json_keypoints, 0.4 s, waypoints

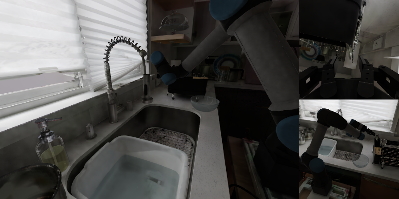R 609 -381 235, 4 -92 -40, 97 13 -21, 40. Camera 334 544 368, 40 -85 -35, -91 -42 -2
{"arm": {"points": [604.7, -270.6, 283.3, 580.0, -384.5, 241.7, 638.2, -376.7, 229.3]}}

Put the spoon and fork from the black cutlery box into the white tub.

{"arm": {"points": [609.9, -316.7, 262.4, 585.2, -430.6, 220.9, 643.4, -422.6, 208.1]}}
